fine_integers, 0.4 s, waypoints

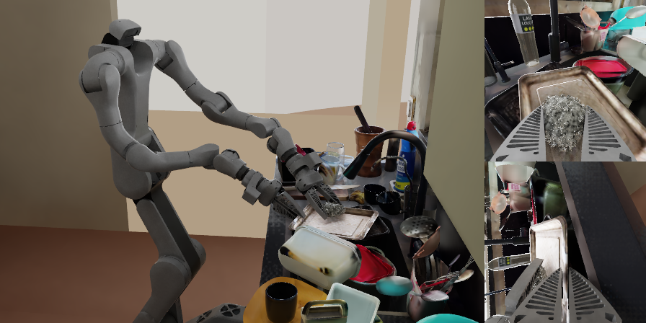R 425 -68 26, 88 -13 -47, -45 13 -88, 10. L 533 -53 54, 70 -44 -56, -53 -85 0, 74. Base. Camera 785 -1708 837, -31 89 -34, 94 33 0
42495,-6842,2550,-13962,17226,-9824,952,53313,-5345,5413,24714,-7050,13102,7396,0,0,0

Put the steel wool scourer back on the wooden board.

42502,-6840,2551,-13969,17234,-9820,398,53369,-5452,4430,24674,-7056,13122,6818,-4,-9,1
